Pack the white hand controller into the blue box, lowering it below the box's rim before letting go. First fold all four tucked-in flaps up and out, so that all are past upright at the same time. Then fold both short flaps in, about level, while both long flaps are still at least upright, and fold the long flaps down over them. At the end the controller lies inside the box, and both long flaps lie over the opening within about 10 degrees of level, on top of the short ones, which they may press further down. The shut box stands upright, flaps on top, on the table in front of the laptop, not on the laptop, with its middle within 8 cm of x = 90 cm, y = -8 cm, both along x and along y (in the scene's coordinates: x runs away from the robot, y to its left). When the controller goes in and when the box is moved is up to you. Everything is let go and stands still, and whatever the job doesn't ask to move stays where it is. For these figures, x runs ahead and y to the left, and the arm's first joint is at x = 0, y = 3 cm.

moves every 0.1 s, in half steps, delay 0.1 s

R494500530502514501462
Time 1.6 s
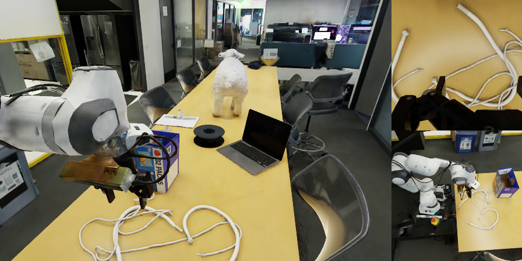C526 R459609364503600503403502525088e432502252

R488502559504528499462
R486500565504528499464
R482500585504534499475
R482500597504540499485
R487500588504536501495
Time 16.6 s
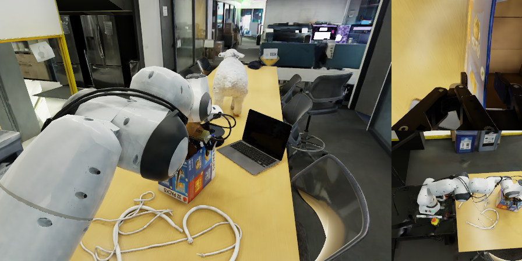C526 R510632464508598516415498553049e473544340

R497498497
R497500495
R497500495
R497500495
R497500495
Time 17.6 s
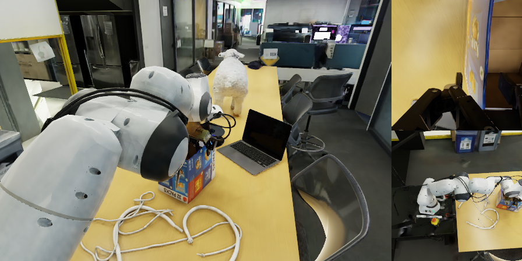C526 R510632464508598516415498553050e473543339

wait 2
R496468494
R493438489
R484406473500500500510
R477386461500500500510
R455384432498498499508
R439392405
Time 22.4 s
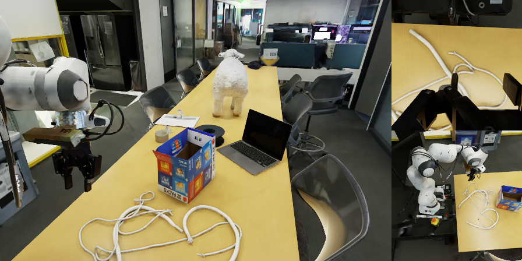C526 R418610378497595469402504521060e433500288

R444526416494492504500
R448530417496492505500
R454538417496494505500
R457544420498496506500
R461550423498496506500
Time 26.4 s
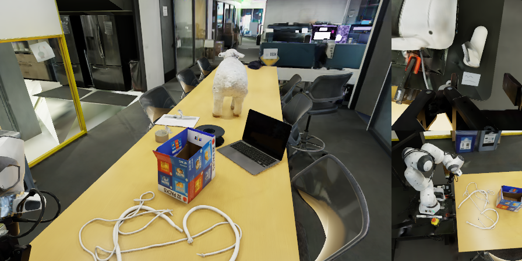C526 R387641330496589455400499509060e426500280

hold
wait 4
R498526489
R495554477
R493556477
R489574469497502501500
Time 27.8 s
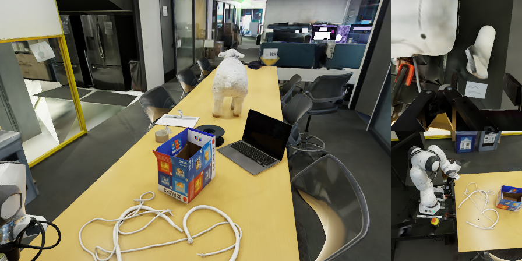C526 R388655324494590456401499511060e428501291

R484552478
R485546482
R487542483
R489532488
R491530490
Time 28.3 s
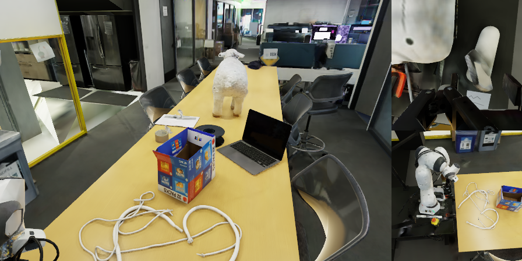C526 R387663320494589456401499511060e430504301

R492528493
R492528493
R492528491
R492528491
R492526491
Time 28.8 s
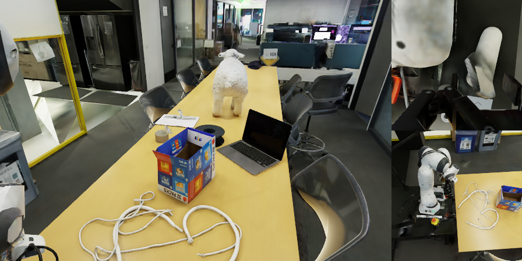C526 R386667318494589455401499511060e430505306

R494522494
R493516496
R494514498
R494510500
R496510501
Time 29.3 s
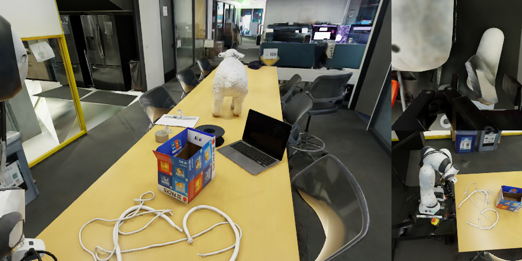C526 R386668317494589455401499512060e430507309

R496510501
R494508500
R494506500
R493504502
R494500504
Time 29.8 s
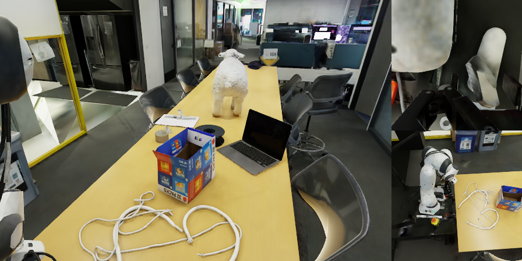C526 R386669317495589455401500511060e431507310

R496498505
R496498505
R499498504
hold
hold
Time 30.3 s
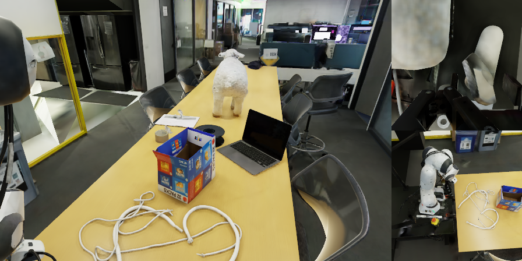C526 R385670318494589455401499511060e431508311

hold
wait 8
R501498498498500499460
R501498498500500500460
R500498500500500500460
R500498500500500500460
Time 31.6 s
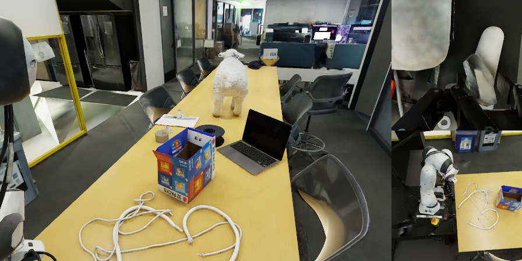C526 R385669318495589455401499511042e431508311

R500498500500500500463
R503502499500500500468
R503502499501500498469
R503502499501500498469
hold
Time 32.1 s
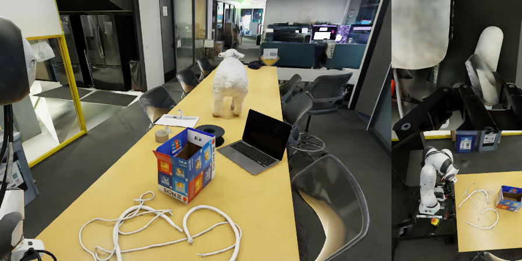C526 R385669318495589454401500511031e431508311

hold
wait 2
R501472517
R497442535
R495416553
R493396565
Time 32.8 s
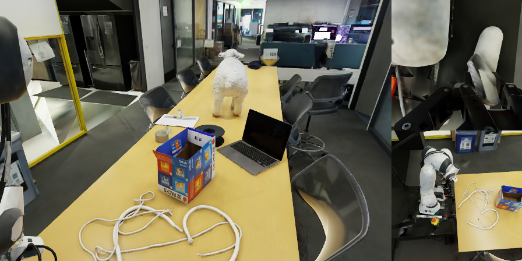C526 R385666320496588453401501511030e431507308

R510392577507494504490
R525394582511488506490
R543412580513484506490
R553426575513484506490
R558440572513482506490
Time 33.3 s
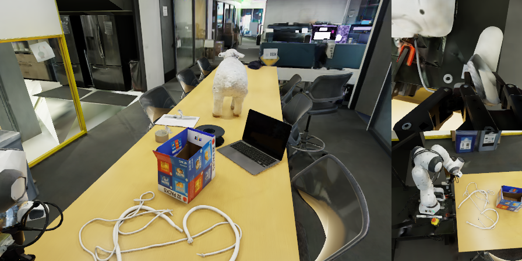C526 R388649335498591458400501506030e429501293

R546458551509484505490
R548460552509482503490
R550460557509482503490
R555454567511480504490
R545460555509484505490
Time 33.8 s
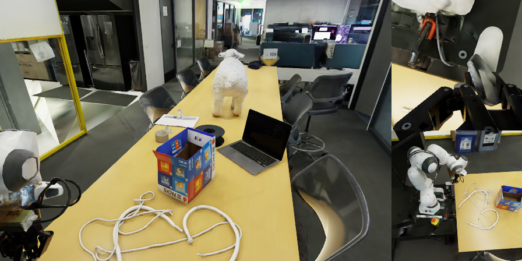C526 R396643345500593463400500498030e429500287

R548458557509482505490
R550456559509480503490
R556452565511478504490
R543460553509482503490
R547460556509482503490
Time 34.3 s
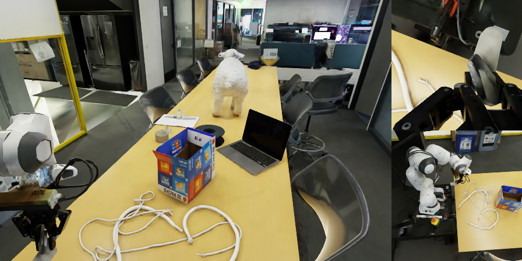C526 R404636356502595469401499490030e430500285

R550458559509480503490
R555452567511478504490
R545460553508482503490
R545458553508482503490
R548458558509480503490
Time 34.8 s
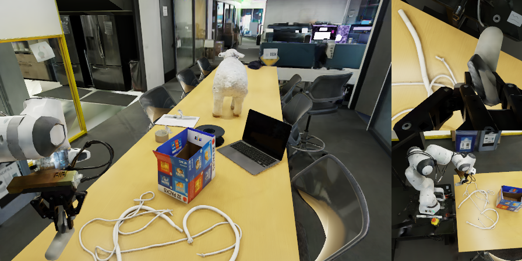C526 R412630366504597475402499481030e431500284

R553454567511476504490
R543462553509480503490
R545460555509480503490
R546458558509480503490
R553452567509478503490
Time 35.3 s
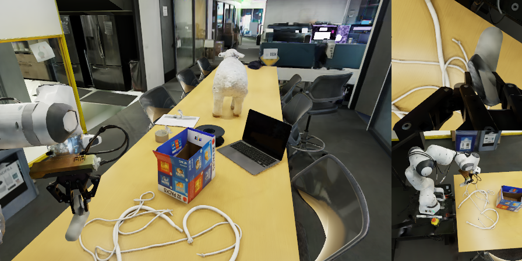C526 R420624376505598481404500472030e432500284

R543462555508482503490
R544462557507480504490
R545462562507478504490
R550458570509476505490
R540468558507482504490
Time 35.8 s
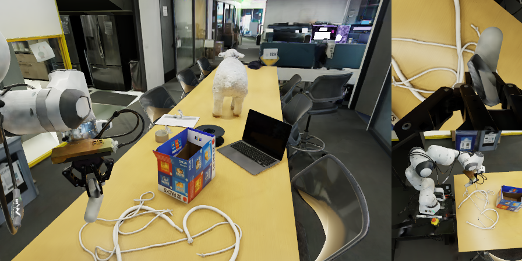C526 R429617386506599488407501464030e433500285

R540468562507480504490
R541468567507478504490
R548464575509476503490
R538472563507480504490
R541472567509480505490
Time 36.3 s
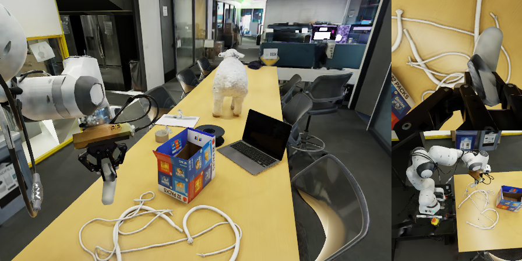C526 R438609397506600495411503455030e436500288

R543470572509478505490
R549464580511476504490
R538472568509480503490
R541476573509480503490
R543478578509478503490
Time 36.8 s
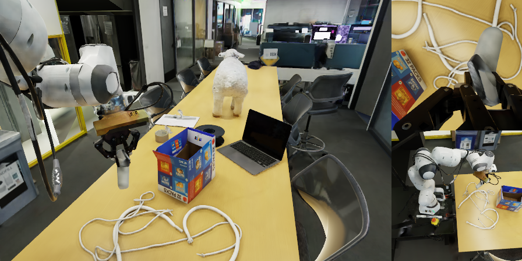C526 R446604406505600500415505448030e439500292

R550476589511476504490
R540482575511480504490
R543486580511480504490
R545488585513480504490
R550484597515478505490
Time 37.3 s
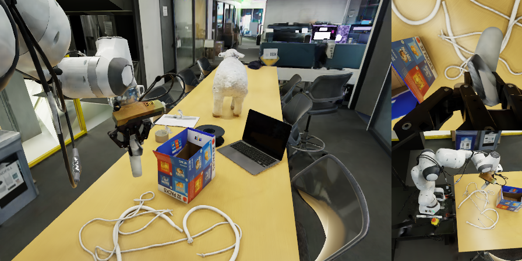C526 R453600415505600504419506442030e442502297

R540488581511482504490
R543492586511480504490
R544494593514480503490
R550494601516478503490
R541496586514482503490
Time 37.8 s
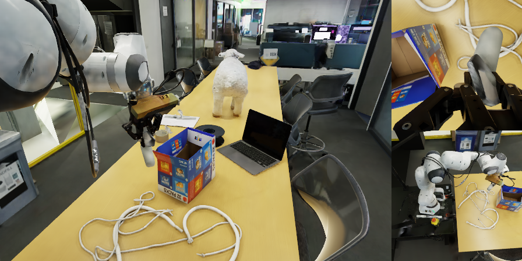C526 R461598427503599510424508436030e447504304

R544500589514480503490
R546502594514480503490
R551500604516478503490
R541500590514482503490
R544502593514482503490
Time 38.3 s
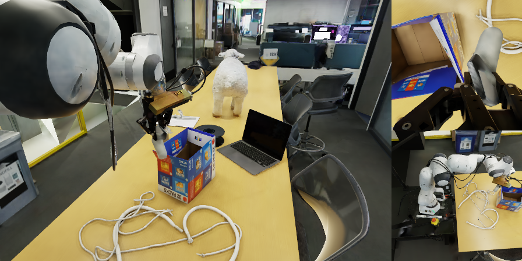C526 R469598438501599514429511431030e452509312

R547502598516480503490
R553500606516478503490
R545500591514482503490
R548502594516482503490
R550502597516480503490
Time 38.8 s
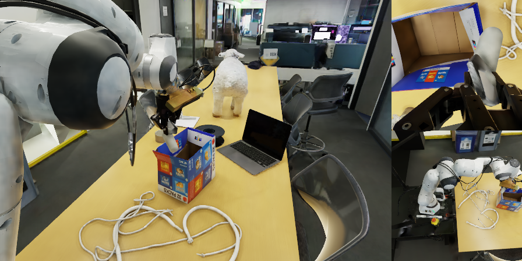C526 R477599450499598519434514426030e458515321

R552500602516480503490
R544498589514482503490
R540500581512484502490
R535500571509484503490
R531496565509484503490
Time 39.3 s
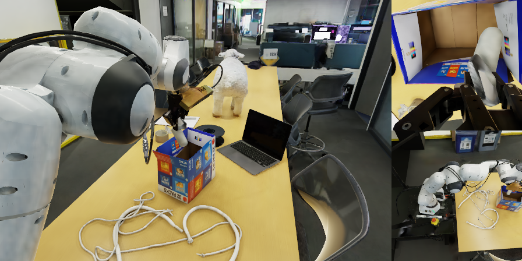C526 R485600463497597525439518423030e463523329

R526494560509486503490
R522494554508488503490
R516494546508488503490
R511494542508488503490
R509494541508488503490
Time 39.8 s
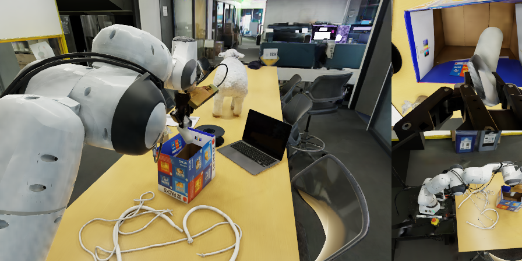C526 R489600469496596527442519421030e465530334

R508494539508490503490
R508494539508490503490
R506494534506490502490
R503494528506490502490
R501494523506492502490
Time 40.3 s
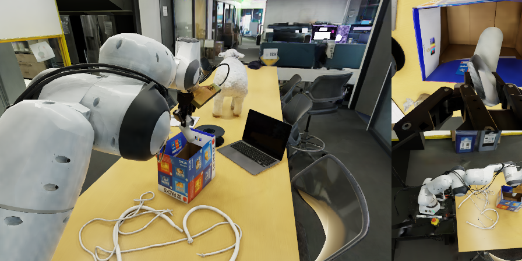C526 R491600472495596528443520420030e466533336

R499494521506492502490
R498494518506492502490
R499492516506492502490
R497494514504494501490
R499496510
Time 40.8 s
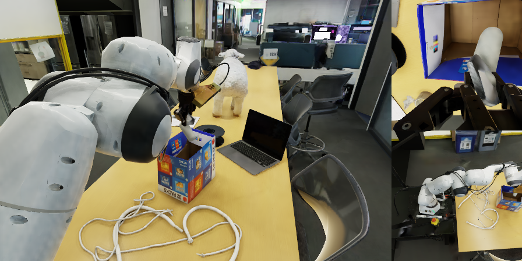C526 R491600474494596529445521419030e467535337

R500498506
hold
hold
hold
hold
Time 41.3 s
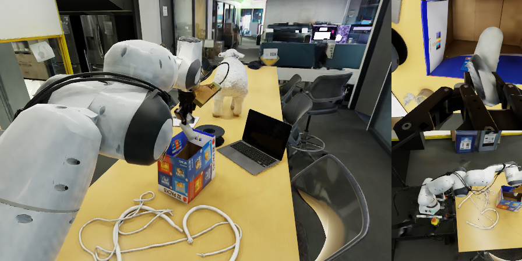C526 R491600475493595530446522419030e467537338

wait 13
R499530497497498503490
R498558499492496504490
R499586502489494507490
R500602506489492509490
R504606514490490509490
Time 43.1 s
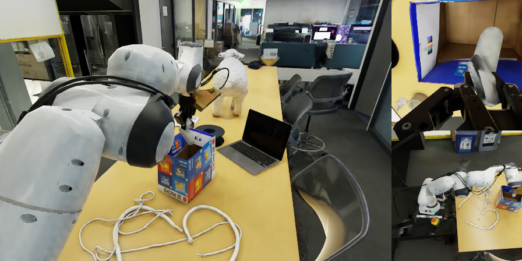C526 R491609473491597524447515417030e468540340

R504604520490490509490
R503596522496494507490
R502590524499496504490
R501586523
R500582525
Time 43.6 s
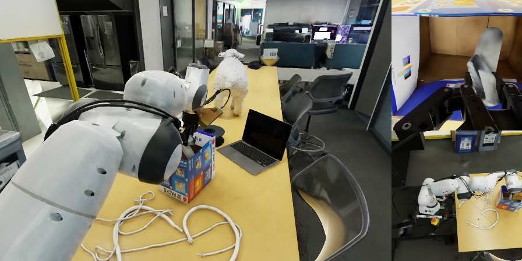C526 R492626472486597517450508414030e470550344

R501582528507498498490
R504584527507500498490
R504588525508500496490
R506588521506500496490
R506566519506500496490
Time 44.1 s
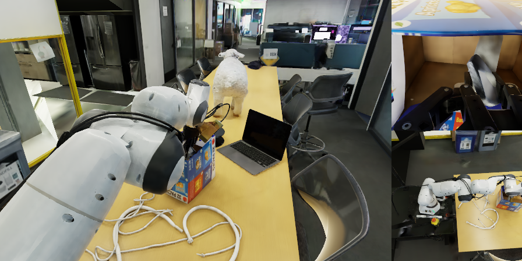C526 R491640473484597517450507414030e471557346

R509558518506498496490
R511550518506498494490
R511546518506500494490
R511536518506500494490
R511534516504500493490
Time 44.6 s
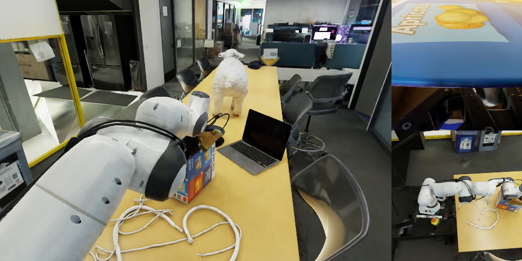C526 R491650473483597517450506414030e472561348

R511530516504500493490
R511530516504500493490
R513524519507500492490
R513524519507498492490
R511526518505498491490
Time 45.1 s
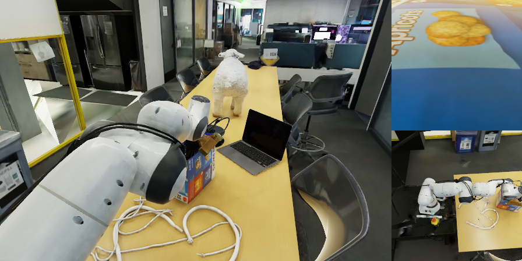C526 R491653473483597517449506414030e472563348

R511528516504498493490
R511528516504500493490
R511524518504500493490
R512518521505500491490
R512512521507500492490
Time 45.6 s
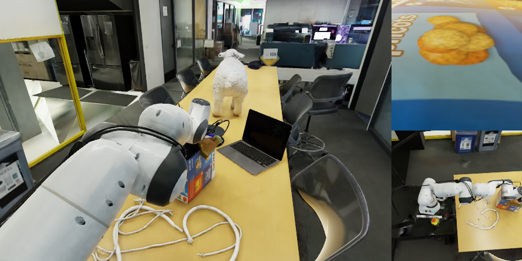C526 R491656472482597517450506414030e472564348

R510510520507500492490
R510510520505500491519
R509510518504498493519
R508510515504498493519
R504508512502498494512
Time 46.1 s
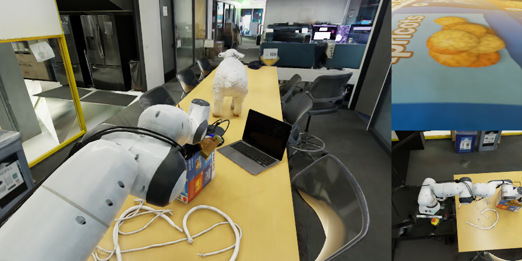C526 R492657474484597519450508414041e472565348

R504508506
R504506501
R503504499
R503500497
R501498496
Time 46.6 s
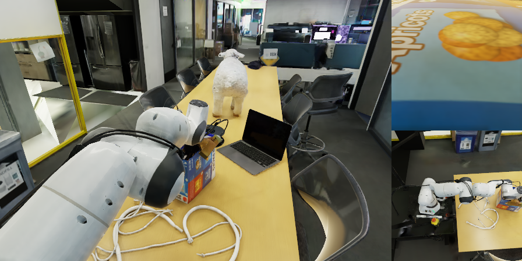C526 R492658475486597519451510414049e471567349

R499498496
R499498496
R499500496
R499500496
R499500496
R499500496
R499500496
R499500496
R499498496
R499498496
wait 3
R496498499
R496498499
R496498499
R496498499
R496498499
hold
hold
